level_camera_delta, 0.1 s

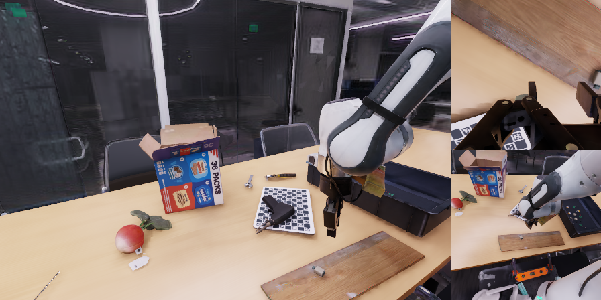R 288 405 502, 8 100 -4, -57 1 -82, 50. Camera 506, -1 32 95, 100 2 0

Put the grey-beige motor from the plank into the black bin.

R472504475505513505501
